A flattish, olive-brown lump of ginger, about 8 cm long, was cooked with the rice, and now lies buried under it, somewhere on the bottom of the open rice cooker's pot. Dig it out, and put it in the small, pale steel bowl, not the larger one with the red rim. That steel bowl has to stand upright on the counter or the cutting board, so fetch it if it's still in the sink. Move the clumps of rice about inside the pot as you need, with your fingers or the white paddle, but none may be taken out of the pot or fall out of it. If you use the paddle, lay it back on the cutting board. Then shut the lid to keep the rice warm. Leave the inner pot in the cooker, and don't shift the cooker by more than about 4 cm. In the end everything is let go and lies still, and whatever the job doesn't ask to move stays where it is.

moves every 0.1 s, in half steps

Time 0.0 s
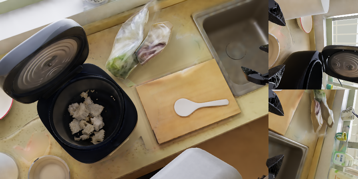C572 R591720350442557559570497571092e598716243 L423724249488527596599499513093e483674127

L507494509501504503500e499506502
L524476531510514508500e500524511
L550448563519526516500e497548523
L573428586524538527500e496568537
L597412596529548535500e494584552
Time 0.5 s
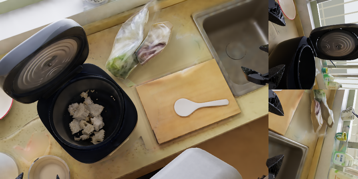C572 R591720350442557559570497571092e598716243 L436714263508515599598515490093e482684133

L612406595531552545500e490594567
L623412589530554553500e486598581
L624420578527556561500e480596596
L612436565523552566500e476588607
L591454557519544570500e474578611
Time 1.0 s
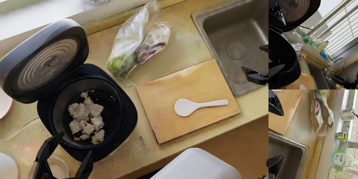C572 R591720350442557559570497571092e598716243 L466698281549514586560566455093e477707155

L570470550514536571500e474564612
L546478545511528567500e473550610
L524484542507518561500e474536600
L507486535505512552500e478526586
L500486526504508538500e484516567
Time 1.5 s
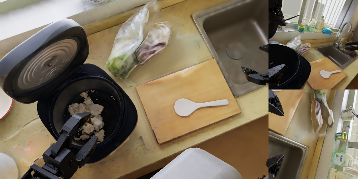C572 R591720350442557559570497571092e598716243 L474696291551540576507587451093e471717178

L497488518504502521500e490508539
L501492509503500508500e498502514
hold
hold
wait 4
L504502506499504502500e486500507
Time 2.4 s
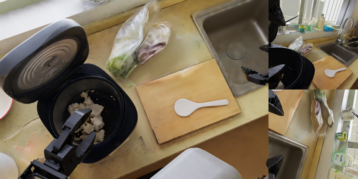C572 R591720350442557559570497571092e598716243 L474695293549542577501588452093e470718182

L514510519493510506500e458500524
L525524534484518513500e424496543
L528540542478522523500e395488561
L515558543472520532500e380474568
L494572536465514538500e375458568
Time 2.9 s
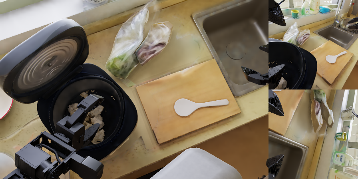C572 R591720350442557559570497571092e598716243 L478705302549564559478575438093e448715195

L465578529464508541500e382446562
L442572520466502540500e397440551
L435558510473496534500e422446533
L451536504485494522500e454464518
L478516500494498510500e481486505
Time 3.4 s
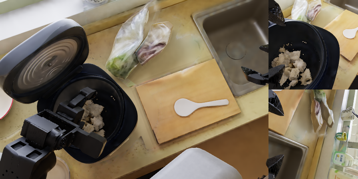C572 R591720350442557559570497571092e598716243 L467718305528586543461551423093e428704204

L494506500
hold
L496502500
L496502500
hold
hold
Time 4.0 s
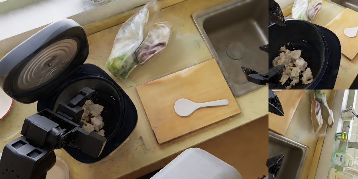C572 R591720350442557559570497571092e598716243 L466719305527587542460550423093e428703205

hold
hold
L499506497496494500490
L497512497491486501490
L502510496491486501492e483486506
L504510495493488501486e472476506
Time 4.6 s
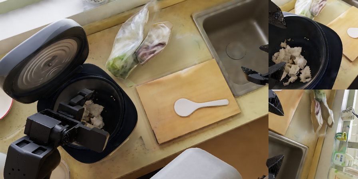C572 R591720350442557559570497571092e598716243 L465721305523589539468545417082e427702206

L498512495491488505489
L500512494490488503492
L503510497491488501486e485484515
L502512496490486503489e478476517
L498512495491488505492
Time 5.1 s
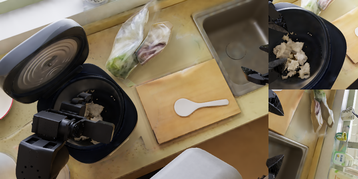C572 R591720350442557559570497571092e598716243 L463725303515593533477536409064e423698209

L502512494492488503486
L502512496490486503489e490484520
L502512496491488501492e482476523
L495512496490488503487
L498514495490486503488
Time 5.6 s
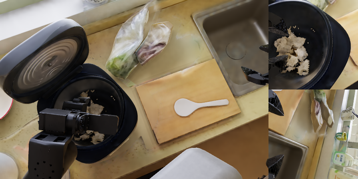C572 R591720350442557559570497571092e598716243 L462728302509596527488528405047e421695214

L502512496490486503492e494482526
L503514497490488503487e482470529
L495512496491488505489
L496514494490486504492
L497514497490486503486e482458534
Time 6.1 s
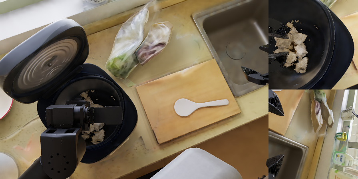C572 R591720350442557559570497571092e598716243 L462731301505598520500520402032e419690220

L495514496490488504488
L495512496491488505492
L497512497492486503487
L500512496490486503489
L499512497490488504492e496462537
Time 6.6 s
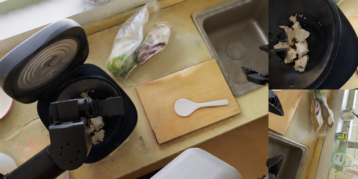C572 R591720350442557559570497571092e598716243 L461734299500600510513510401012e417681229

L499512497490488504488
L496512498492488503490
L499514497492488503495
L501514498495494502500
L502514501
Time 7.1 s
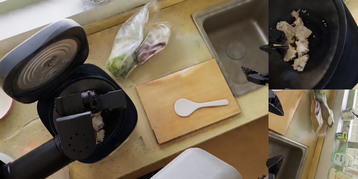C572 R591720350442557559570497571092e598716243 L460738299497600503522504402000e418676235

L500512500e494484504
L503514499e493480506
L497510503
L500512500
L501514498
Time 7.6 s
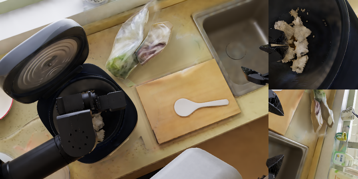C572 R591720350442557559570497571092e598716243 L460740299497600504521504402000e417674236

L501516498e496486505
L501516498e495482507
L500500500
L500500500
hold
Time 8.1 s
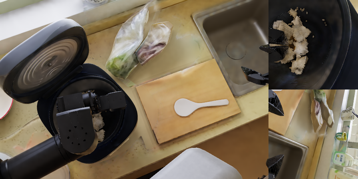C572 R591720350442557559570497571092e598716243 L460742299497600504521504402000e417672237

hold
L503502499500500500540
L503502499500500500540
L502504496500500500540
L500504496498500499540
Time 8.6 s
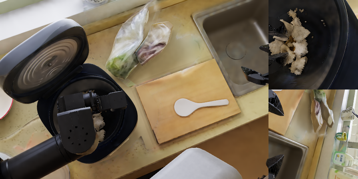C572 R591720350442557559570497571092e598716243 L461741300497600504521505402037e417672237

L498504495498500499534
L495506496498498499523
L495506496500498500510
L495506496
L497504497
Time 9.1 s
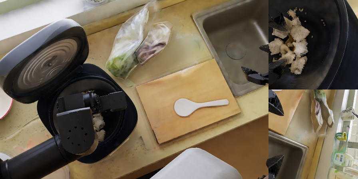C572 R591720350442557559570497571092e598716243 L461742299497600504521505402070e417672236

L496504498
L496504498
L497504497
L497504497
L496504498
L496504498
L497504497
L496504498
L496504498
L496504498
L497498497497510501500
L496492494497522501500
L495490496499520502500
L497488497500520500480
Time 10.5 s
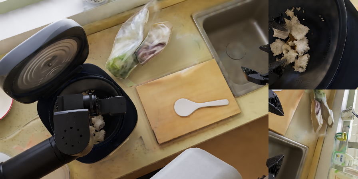C572 R591720350442557559570497571092e598716243 L460741298497600503508504400068e414670234

L499484497500524500480e481466492
L497484501502520501484e484464498
L496488505500554504465
L499496502498590504469
L490496503498600504460
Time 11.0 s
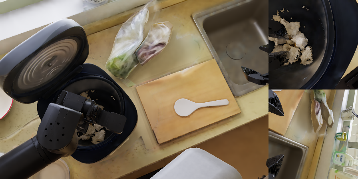C572 R591720350442557559570497571092e598716243 L461739298498600503467502406028e410664231

L490496504498604504472
L490496504498608506485
L490496504498614506500
L491502505498574504500
L492506503498532504500
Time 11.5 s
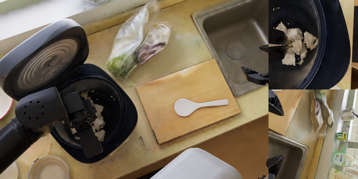C572 R591720350442557559570497571092e598716243 L460740298497600503408499460000e409657233

L495506502
L500508500
L500512500
L501512498
L501510498
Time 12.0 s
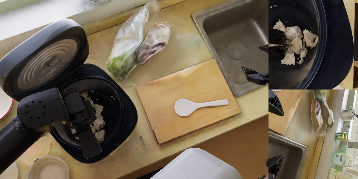C572 R591720350442557559570497571092e598716243 L459742298496600503408498462000e409657233

L501514498
L501514498e503516499
L501516498e504516500
L501518498
L503514497
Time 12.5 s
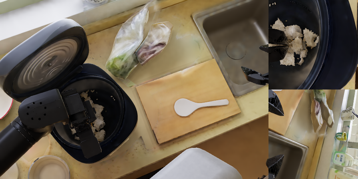C572 R591720350442557559570497571092e598716243 L459744298496600504408498461000e410659233

L500500500
hold
L500500500
hold
L502500501502500501522
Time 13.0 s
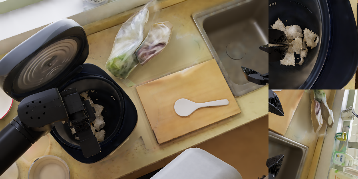C572 R591720350442557559570497571092e598716243 L459744299497600504408498461002e410659233

L505500504502500501522
L507502503500500500540
L507506503500502500529
L508508501500502500536
L508510501500500500524
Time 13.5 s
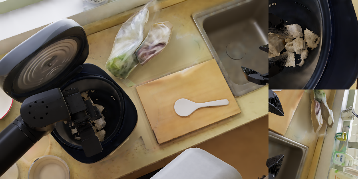C572 R591720350442557559570497571092e598716243 L459745299496600504408498461052e410660234

L506506502500500500515
L504502502500500500505
L504500502
L504500502
L504500502
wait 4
L502486494
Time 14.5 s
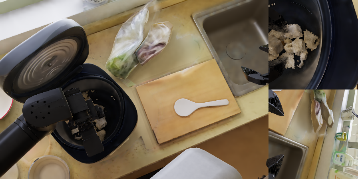C572 R591720350442557559570497571092e598716243 L460745299496600504408498461062e411660234

L505476489499502497500
L508478480498502495500
L508488475497502497500
L510496470495502496495
L511498468496502494495
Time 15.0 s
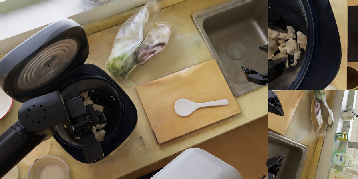C572 R591720350442557559570497571092e598716243 L463742293500600501407500462060e409659232

L505500478497500497460
L503498493500500500460
L501498498500500500460
L498500499500500500470
L496500498500500500481
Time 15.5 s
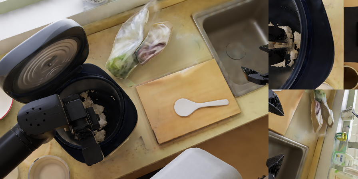C572 R591720350442557559570497571092e598716243 L464742292501600500407501462005e408659230

L497500497500500500492
hold
hold
hold
L500486500
L502472501
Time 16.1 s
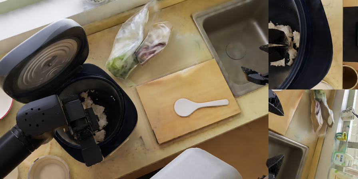C572 R591720350442557559570497571092e598716243 L463742291501600500407501462000e408659230

L508466507500494500500
L513468510502488501500
L521478511502478501500
L526486511501468498500
L529494508501466498500
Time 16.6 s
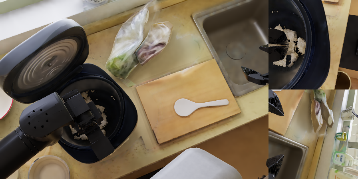C572 R591720350442557559570497571092e598716243 L467736293500600500417500444000e409658231

L530496506500466500500
L533496505500466500500
L532496507501466498500
L530496506501470498500
L526496506500476500500
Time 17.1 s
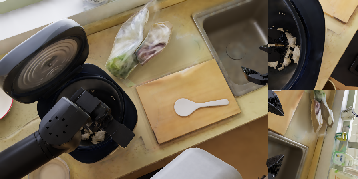C572 R591720350442557559570497571092e598716243 L473736295500600500439500421000e411662235

L522496505500480500500
L520496504501480498500
L520496504501480498500e510492519
L520496504500482500500e512488522
L514494503500486500500
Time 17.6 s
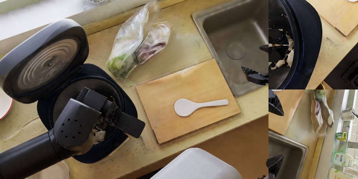C572 R591720350442557559570497571092e598716243 L477736296500600500455500411000e414662239

L508496501
L504496500
L504498500
L504498500
L504498500
L504498502
hold
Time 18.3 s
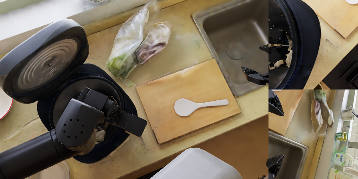C572 R591720350442557559570497571092e598716243 L477735296501600500456500410000e415662239

hold
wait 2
L488502497500516500514
L476506496500532500511
L463508500501532503520
L462510498501532503514
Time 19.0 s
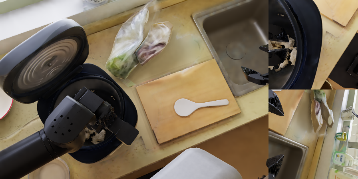C572 R591720350442557559570497571092e598716243 L474737295501600499438500422016e412660236

L464510498502534501520
L463510500502532501515
L465508501501530503520
L470506499501524503515
L476504501500520500509
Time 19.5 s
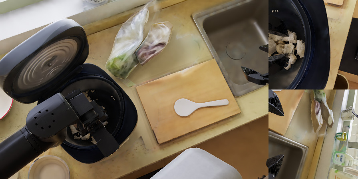C572 R591720350442557559570497571092e598716243 L467739294500600500419500441042e409658232

L485504500500510500500
L486502503501508503512
L485504500502514501512
L482504501500516500509
L480504501499516502500
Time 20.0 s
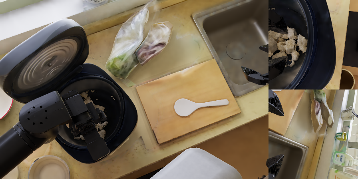C572 R591720350442557559570497571092e598716243 L464740293500600500412500453056e408657232

L487502501502510501500
L495500502
hold
hold
hold
L497504503500504500492
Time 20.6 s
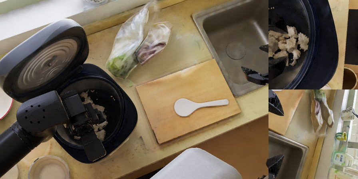C572 R591720350442557559570497571092e598716243 L463740294500600500410500456055e408656232

L495510507500506500492
L495510507500504500493
L498510504
L499514502
L500514500
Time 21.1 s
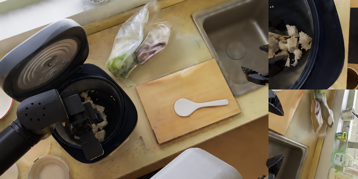C572 R591720350442557559570497571092e598716243 L462742295500600501409500459048e409657232

L501514498
L501516498
L501514498
L501514498
L501516498
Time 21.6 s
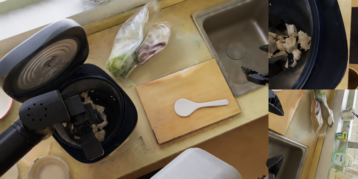C572 R591720350442557559570497571092e598716243 L462745295500600501409500459048e409658233

L501514498
L501516498
L501518498
L500516496
L498512495
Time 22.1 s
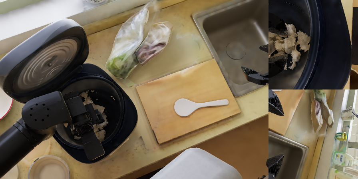C572 R591720350442557559570497571092e598716243 L462747296500600501409501459048e410659233

L498508495
L498508495
L498506495
L498506495
L498506495
L498506495
L498506495
L499502491497502501500
L502500486
L501500487497502501460
L500500494497500501460
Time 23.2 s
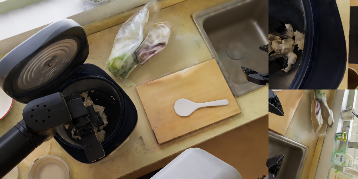C572 R591720350442557559570497571092e598716243 L463748294500600500408500460038e410659233

L496500498499500502462
L496500498500500500464
L498500499500498500464
L497500501500498500464
L498484499
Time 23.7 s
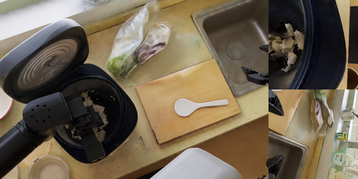C572 R591720350442557559570497571092e598716243 L462748293500600499409500459037e410659233

L501470498
L503460503
L508456507503500499466
L505470509503500499466
L503486508503500499466
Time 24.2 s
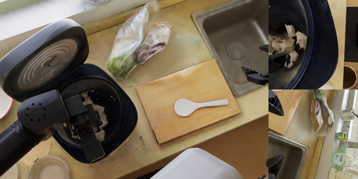C572 R591720350442557559570497571092e598716243 L462741293499600498409499459035e409656232

L504492506
L504492506
L504492506
L503494503
L503498503
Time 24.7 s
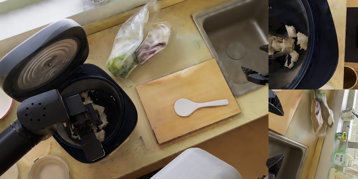C572 R591720350442557559570497571092e598716243 L463740293500600499409499459035e409656232

L501498503
hold
L505498504502498496490
L510498506504496495490
L509498506504496495490
L512500503502496494490
L510500506502494494490
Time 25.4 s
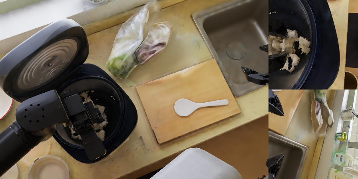C572 R591720350442557559570497571092e598716243 L465739295504600502410504456035e408656232

L509500504502494494490
L509498504502494494490
L511498505505494493490
L511500505504496495490
L510500502502496494490
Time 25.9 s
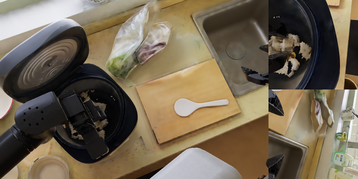C572 R591720350442557559570497571092e598716243 L467739297508599506413510452035e408657230

L513500505503496493490
L509500504502496494490
L509500506502494494490
L510500506505494493490
L509500506504496495490
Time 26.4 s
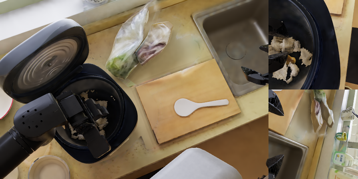C572 R591720350442557559570497571092e598716243 L470738300513599510416517448035e407658229

L507502505502496494490
L509500510502494494490
L506502507502494496490
L508502507502496494490
L508502507502496494490
